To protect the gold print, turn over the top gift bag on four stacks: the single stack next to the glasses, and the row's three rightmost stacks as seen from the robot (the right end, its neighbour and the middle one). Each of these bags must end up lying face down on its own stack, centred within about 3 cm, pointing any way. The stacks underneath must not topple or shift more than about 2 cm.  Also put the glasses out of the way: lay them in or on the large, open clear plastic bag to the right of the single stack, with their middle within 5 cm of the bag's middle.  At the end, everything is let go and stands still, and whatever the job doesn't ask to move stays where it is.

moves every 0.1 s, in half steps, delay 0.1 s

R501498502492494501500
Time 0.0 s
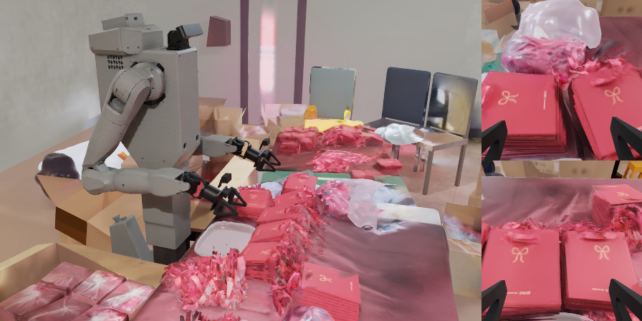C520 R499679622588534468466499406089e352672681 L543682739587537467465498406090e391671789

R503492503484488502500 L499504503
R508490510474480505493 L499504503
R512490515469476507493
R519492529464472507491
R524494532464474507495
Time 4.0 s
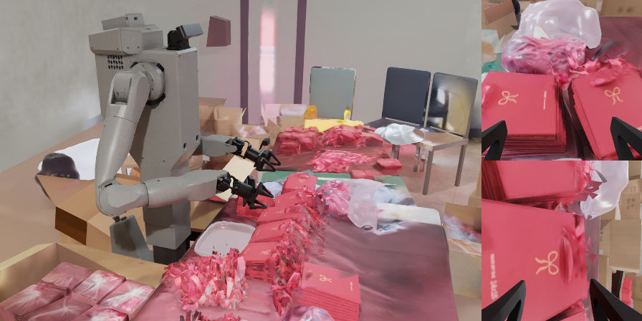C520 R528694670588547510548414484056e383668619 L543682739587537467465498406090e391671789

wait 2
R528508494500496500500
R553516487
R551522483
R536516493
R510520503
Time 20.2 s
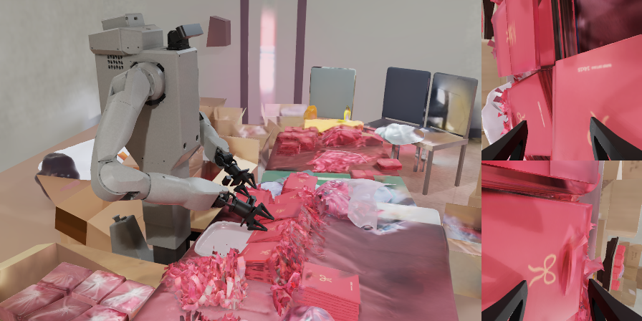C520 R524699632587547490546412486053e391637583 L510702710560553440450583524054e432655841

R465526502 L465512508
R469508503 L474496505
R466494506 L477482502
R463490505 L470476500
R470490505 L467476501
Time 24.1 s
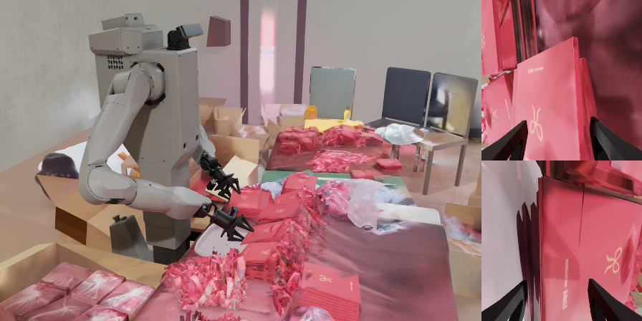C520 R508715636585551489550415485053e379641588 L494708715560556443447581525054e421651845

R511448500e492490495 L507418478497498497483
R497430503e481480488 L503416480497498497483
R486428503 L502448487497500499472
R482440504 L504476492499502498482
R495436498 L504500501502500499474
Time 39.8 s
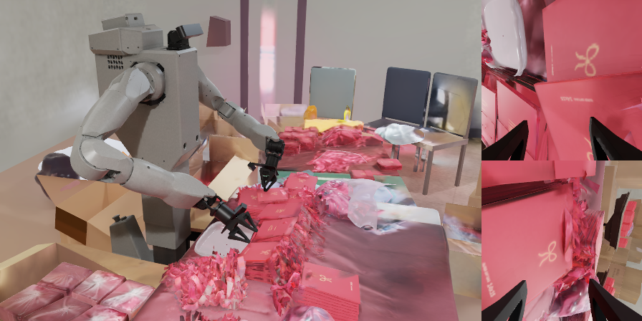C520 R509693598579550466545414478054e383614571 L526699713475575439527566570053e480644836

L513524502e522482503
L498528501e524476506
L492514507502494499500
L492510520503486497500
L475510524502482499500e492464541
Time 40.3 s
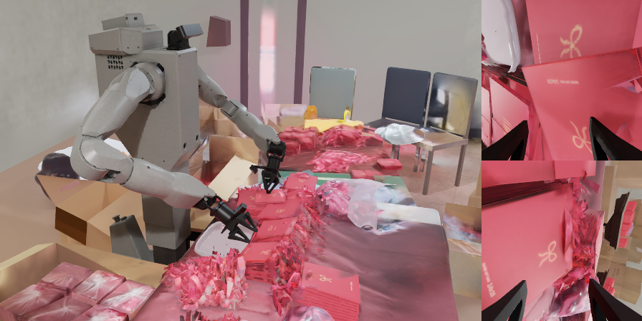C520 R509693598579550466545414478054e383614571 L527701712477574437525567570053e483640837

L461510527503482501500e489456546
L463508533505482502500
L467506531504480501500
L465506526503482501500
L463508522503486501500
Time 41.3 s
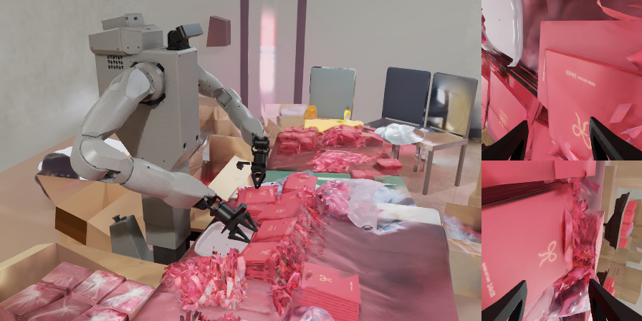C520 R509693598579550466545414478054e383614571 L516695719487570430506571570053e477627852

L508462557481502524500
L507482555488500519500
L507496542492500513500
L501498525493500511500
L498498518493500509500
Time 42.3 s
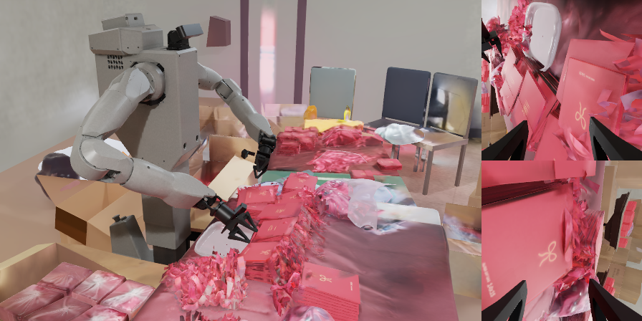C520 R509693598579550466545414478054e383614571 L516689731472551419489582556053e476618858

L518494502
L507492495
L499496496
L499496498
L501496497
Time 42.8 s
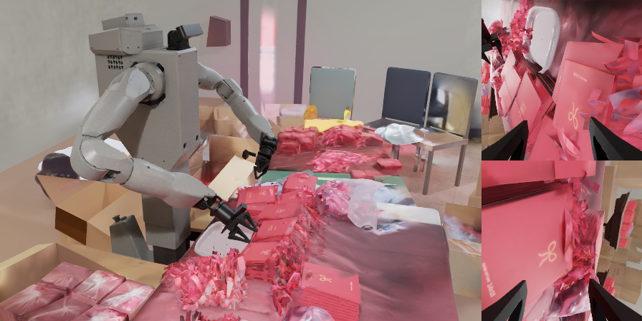C520 R509693598579550466545414478054e383614571 L517690733470550418488583555053e477618857

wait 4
L506504500501512496500
L513508500499526492500
L522510496500532487500
L524508491498530488500
L520518514500524489500e584436478
L530528540500520489500e568436488
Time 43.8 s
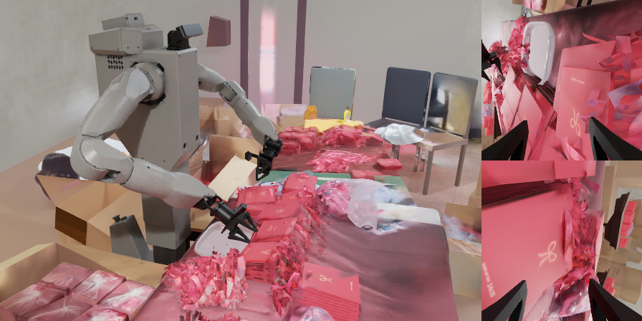C520 R509693598579550466545414478054e383614571 L516692731460550423499584554053e482619854

L535544543503516490500e562450484
L533560539503512490500e555466480
L531564508502510493500e555490465
L530564476502506495500e556510454
L529550456501504496500e552518449
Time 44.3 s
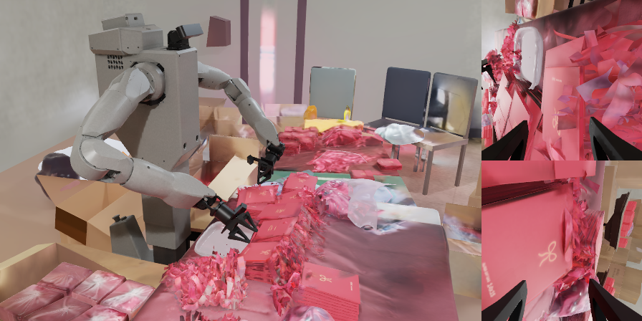C520 R509693598579550466545414478054e383614571 L519701735457552426504583556053e489616851

L519532442e546522451
L514492450
L507468466
L502454482501500497484
L497446486501500497484
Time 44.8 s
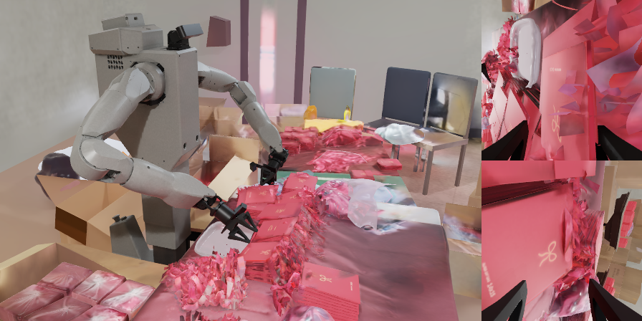C520 R509693598579550466545414478054e383614571 L521701725456552427506583556046e496617844

L499460492499500498472e511468507
L504482499499500498482e513474502
L508498505501500497474
L511494502499498498485
L503498503500500500495
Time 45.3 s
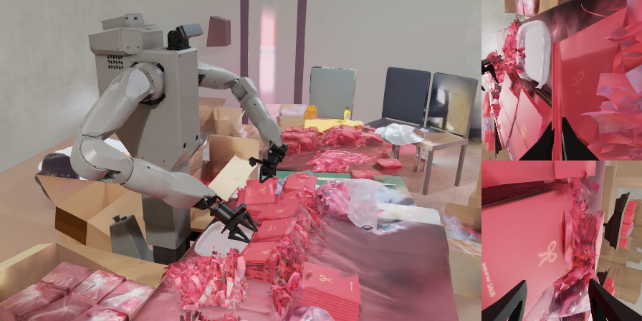C520 R509693598579550466545414478054e383614571 L520696723456552427506583555006e497613845

L501500504500500500495
L502496506500500500495
L503490508
L502492506e503486503
L501494502e504488501
L501494497
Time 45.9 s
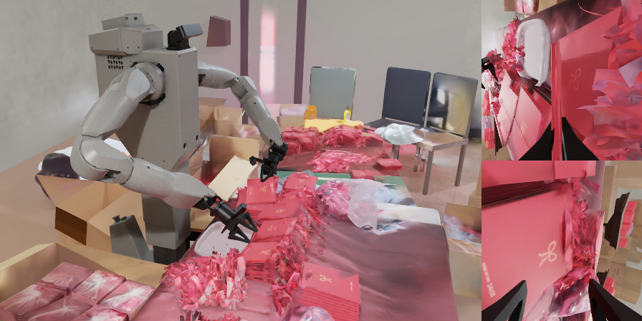C520 R509693598579550466545414478054e383614571 L521695725457553427507583556006e497612846

L502494495
hold
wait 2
L490490497506494500495
L483482493515488501495
L471470491524484502495
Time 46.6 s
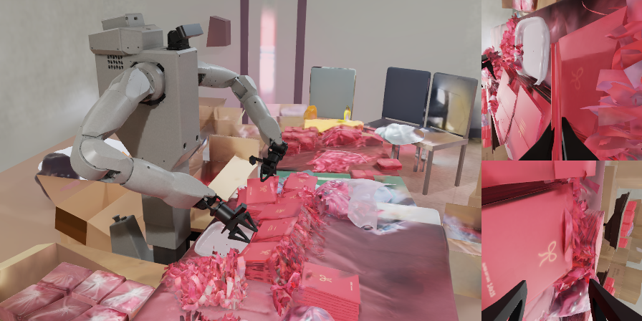C520 R509693598579550466545414478054e383614571 L520694724459555427505581558006e497611847

L469470492530480500495
L467468486528478501495
L468470482529476502495
L470476481529476504495
L471476479527476505495e501510496
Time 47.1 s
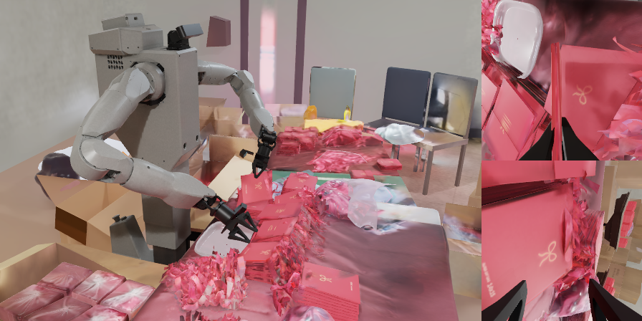C520 R509693598579550466545414478054e383614571 L512688720473574438487561578006e497606849

L475478477528476507495e505516490
L470484477527474511495
L460492478529478515495
L475484471526478512495
L485482471523476511495
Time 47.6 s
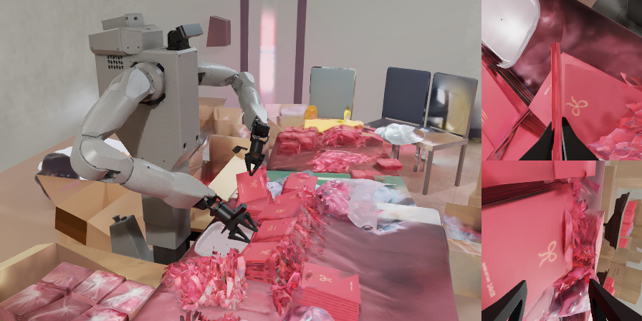C520 R509693598579550466545414478054e383614571 L507684717478586454463536586006e500608845

L491480469523476511495
L492484471524476515495
L494486470523476515495
L498488471523476515495
L504494475523476517495
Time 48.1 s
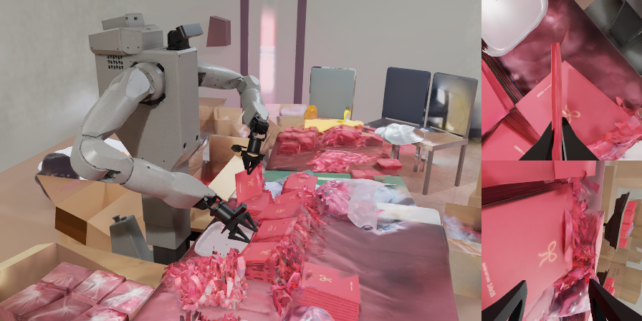C520 R509693598579550466545414478054e383614571 L505680711476592468441512580006e507612836

L506494476521476518495
L507496478519474518495
L508498482520474520495e514524463
L512500485520474520495
L512506485518474521495
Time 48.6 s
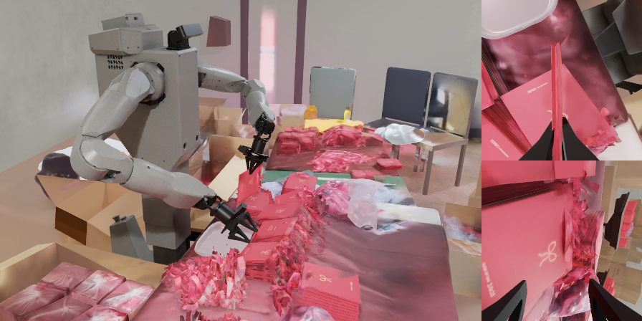C520 R509693598579550466545414478054e383614571 L509677706468592477423489563006e513615826

L501514491521474524495
L507514491521472522495
L512512491518474521495
L513512495517474524495
L513516500518472525495
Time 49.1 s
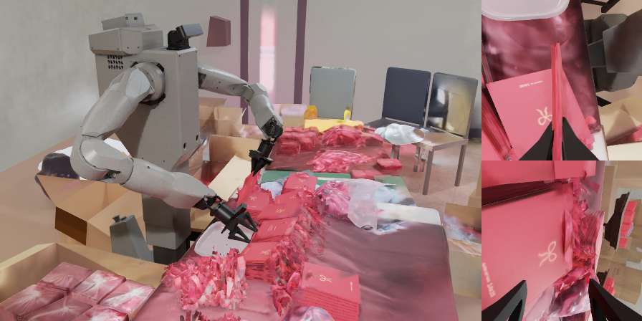C520 R509693598579550466545414478054e383614571 L511680704454587484416463540006e516618820

L511520502517472524495
L510520505515472524495e538436486
L519518510518470525495e545420488
L539508507516464526495e540422488
L544512510515464524495e531438491
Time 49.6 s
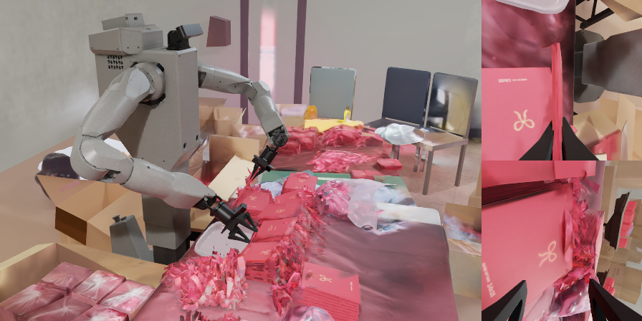C520 R509693598579550466545414478054e383614571 L509684706441579483419444520006e519614818

L534514513514470521495e518460496
L527510509509480512495
L514502503503488508495
L506506506503490509495
L508512510503490509495
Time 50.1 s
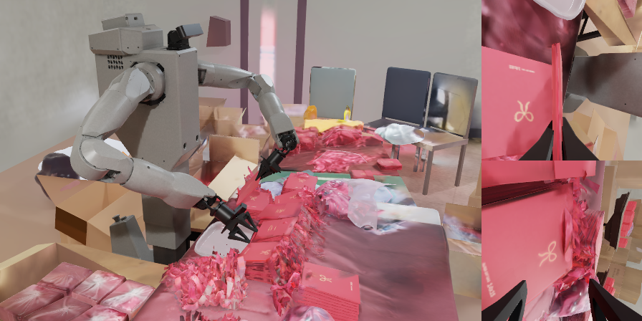C520 R509693598579550466545414478054e383614571 L515687708434571476427431499006e522606817

L510514509503488509495
L506512506503490508495
L502508506502494506495
L500506506
hold
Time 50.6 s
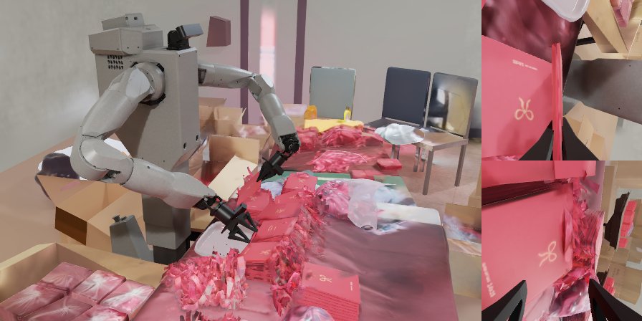C520 R509693598579550466545414478054e383614571 L516689709431568474431428493006e522606818

hold
hold
L506514504500500500509
L506526506
L517536505e492534495
L519544506e488542490
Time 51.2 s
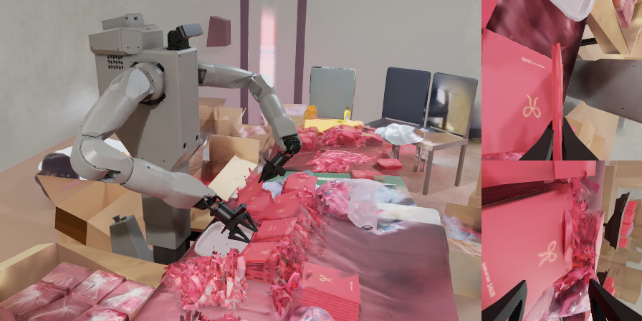C520 R509693598579550466545414478054e383614571 L519691710432568473431428493006e522607817

L517554505
L514556510
L512548509502502495500
L508550510504502492509e487536494
L507552512504504492500e484540497
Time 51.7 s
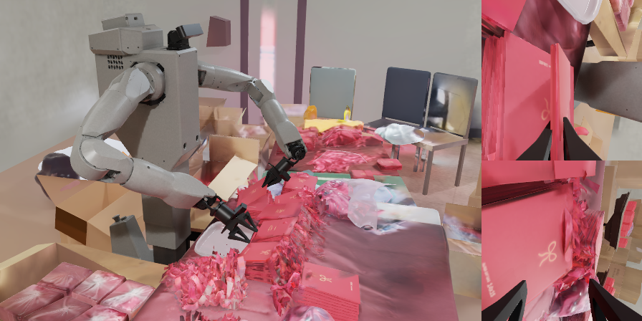C520 R509693598579550466545414478054e383614571 L523696709430565471433426494009e521613815

L500556517504502494500
L502550516506502494509
L500548517506502494500
L500546517506504494500
L502542516506504494514
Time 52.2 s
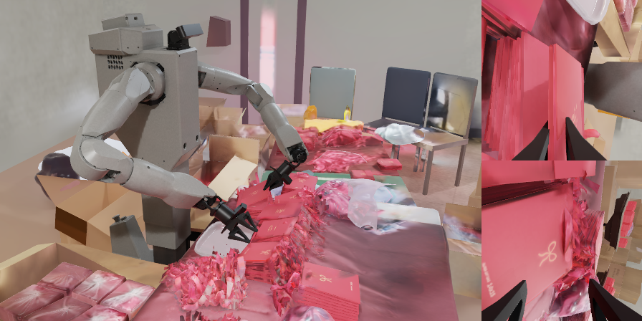C520 R509693598579550466545414478054e383614571 L524700709430565470434425494013e519617814

L504542516505504492512e489524498
L502528510504500499507e487524500
L494510500
L494508502
hold
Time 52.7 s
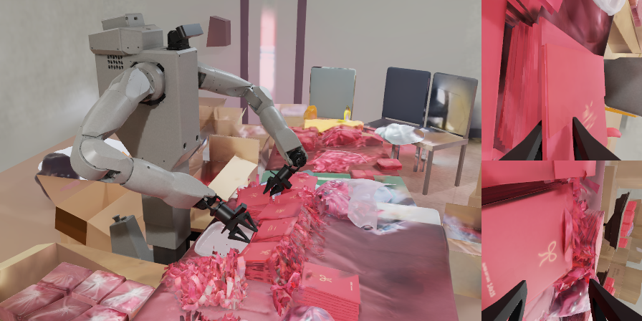C520 R509693598579550466545414478054e383614571 L525706712432568473431428492024e518620814

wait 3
R519510493 L510496498500502500507
R539518484 L522492496500502500507
R543522484 L535482496499500498506
R538516493 L545470494
R522518496 L529456504501488485500
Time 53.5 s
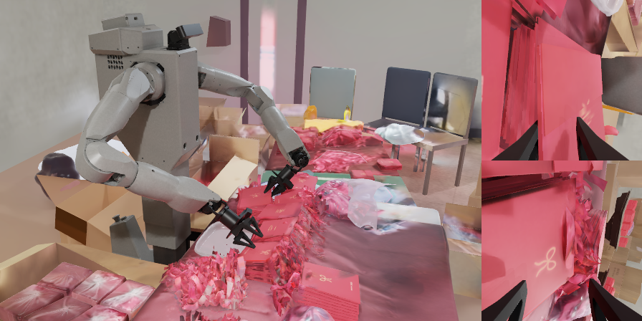C520 R515697594579550465545413479054e386617572 L529704711431567474432427492032e519618814

R513518500 L512448510504478475500
R504520501 L485448535502472476500
R497524503 L484468561505472473500
R488520507 L487462569502470471500e443458612
R480518509 L477472578505470473500e427470616
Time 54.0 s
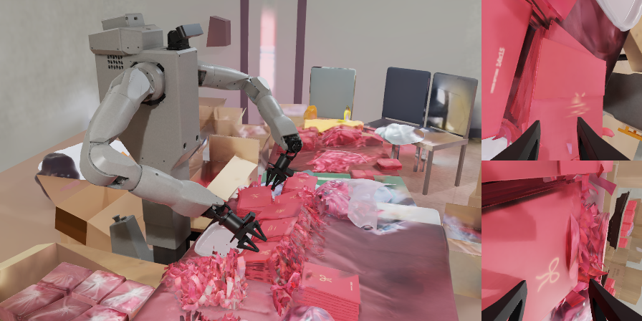C520 R517699593580549465544413479054e388619573 L529696717455582464420445475032e514609828

R481514507 L481484558503480484500e445484577
R479514507 L467500563503482486495e441486572
R475514507 L469508568504478482495
R474516505 L467498555500482487500
R474516505 L475504566503482486500
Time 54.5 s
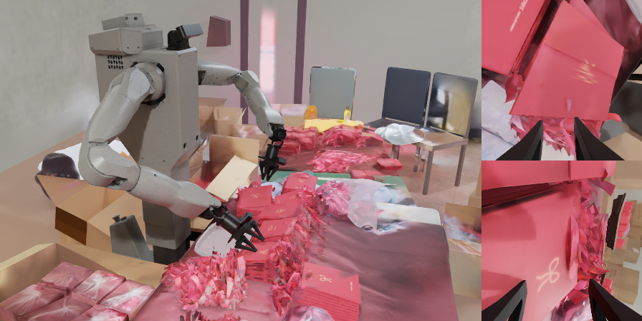C520 R514700595581548466543412480054e387620573 L524694731475588460418459460027e501604846

R474514505 L482510568503480480500
R474514505 L470504553499482485500
R476514504 L470510564503480484500
R480514503 L474516569503476480500
R482514502 L470510551502484487500
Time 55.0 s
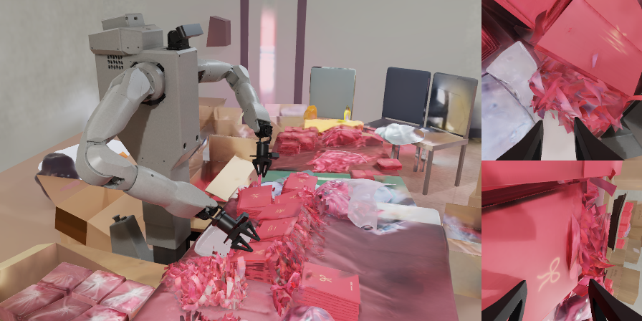C520 R511701596581548466543412480054e385619573 L522696745500592460420476445027e488599858

R480506503 L470516558503482486500
R479500506 L483516553503478480500e450484531
R482498504 L479510537501482485500
R482492502 L476518540503480484500e463492520
R480486503 L476520539503480484500
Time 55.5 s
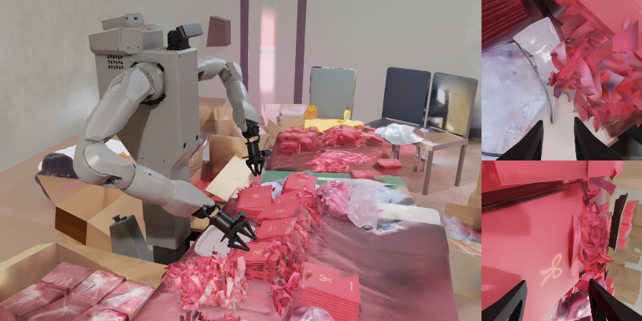C520 R508700598580549466544413479054e383617573 L518700755517591463427487433027e479595864

R480486503 L482518532503480484500
R482488502 L480514520503486490500
R482490502 L490504508502492493500
R482492504 L497498499500494494500
R484494502 L498500501499496496500
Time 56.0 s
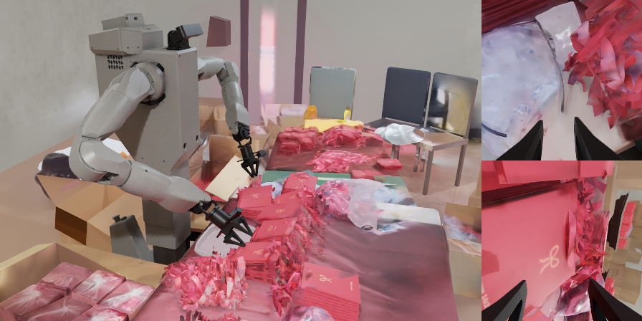C520 R505697599580550466545413479054e381615572 L516703760531590468434496425027e476594866

R485492501 L498502501499496496500
R486490503 L496502501501496496500
R488494502 L496502499
R492498501 L494500496
R495502498 L497498497
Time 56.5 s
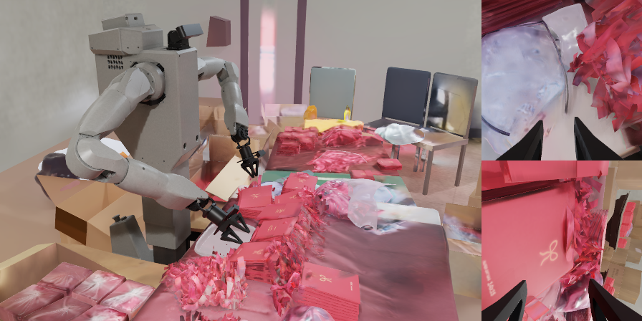C520 R502695600580550466545413479054e379613572 L516703761534589470436499424027e476595866

R497502497
R497502497
R497502499
R497502499
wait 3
R482506502 L501520491
R466514506502502499500 L503538484
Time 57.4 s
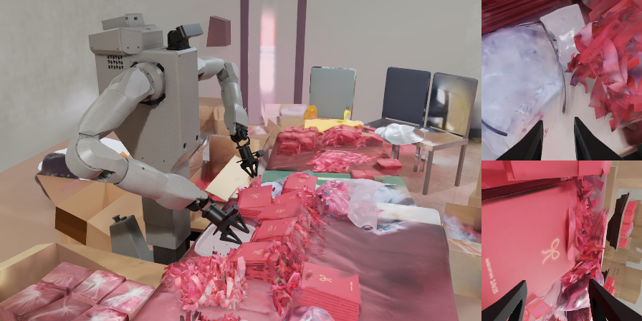C520 R501695600580549466545413479054e378613572 L516703760534589469436498423027e476597865

R452526515 L503564480
R447534524 L500574481
R459528521 L500560489e505550483
R471536515 L498550494e496542489
R482544509 L496554499e492540490
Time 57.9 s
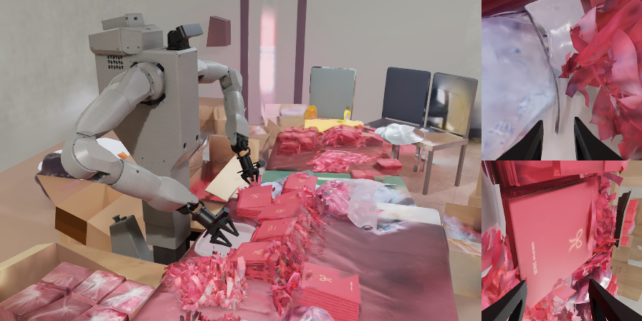C520 R492700603580550466545413478054e375613572 L517715756535588469435498424027e480605861

R498542505 L488564509
R509538507 L482556504
R531528497 L492526496500502500488
R546524487 L505508496499502498488
R550520486 L506504500500500500479
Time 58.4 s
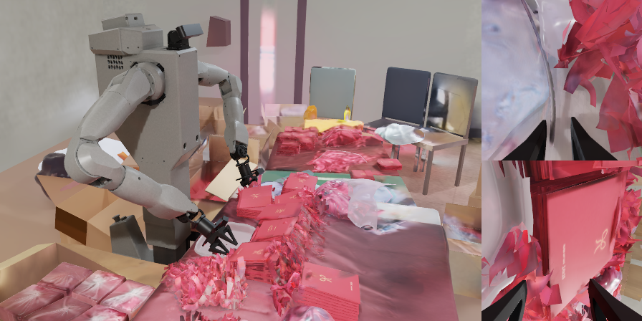C520 R492709601579551465546414477054e377617574 L515725757534589469435499424018e479611859

R550510491 L504502501500500500486
R537492495
R527478499 L501498497
R513450502 L500480500
R503428501 L496462501
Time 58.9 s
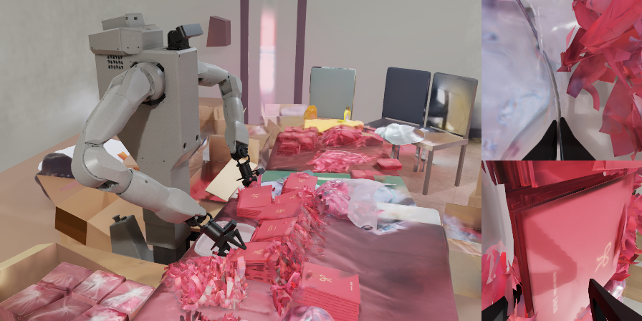C520 R500709600579551466546414477054e380619574 L516725757534589469435499424003e479609860

R501420496 L491430503
R505422490 L493408511
R514422491499498498483 L495400510
R519422489499498498483e484470491 L494406513
R516448492499500498472e490486497 L497444510
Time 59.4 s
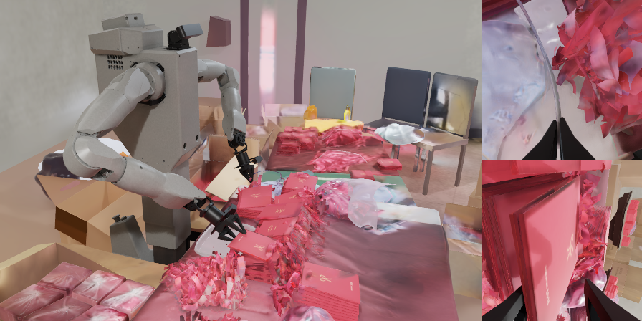C520 R501691599579552467546414476035e377611571 L512705757533589468435498424003e476600864

R503480497497500499483 L503478508
R486516509502500506474 L506500504
R492512507501500504485
hold
R503498503
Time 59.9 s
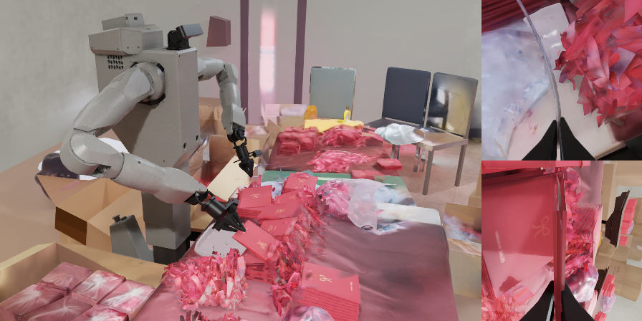C520 R501688598579551465546414478006e376609571 L512702758534589469435498424003e475596866

R499492504
R498488505
R497490503
R499494498
R501496496
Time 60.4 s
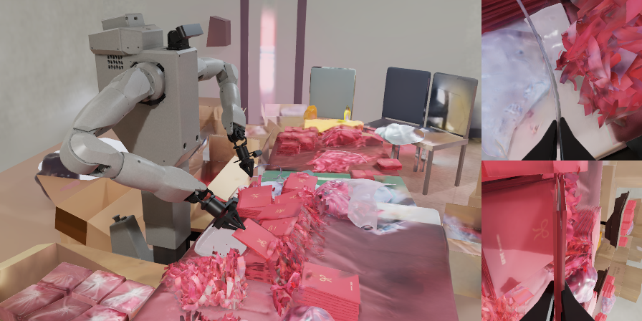C520 R501687599579551466545414477006e376609571 L512702758534589469435498424003e475597866

R501498497
R501496497
R501496497
R501496497
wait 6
R499490498503498508496 L492486477500510500498
R499478498508498516496 L486472454502520499498
R504464492509498520496 L479464431500526500498
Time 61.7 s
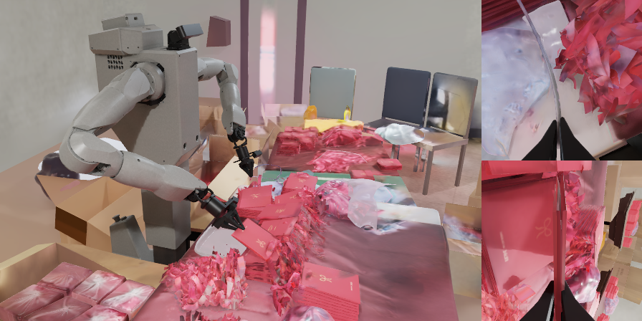C520 R500687599575557468552418475006e375607570 L511701756532590469431500428003e476598865

R507456491507498519496 L479464418498528501498
R507460491507498519496 L481470424500528500498
R509466495507496519496 L479480425500530500498
R510472492507496521496 L476486422500532500498
R510474492507498519496 L478490427500528500498
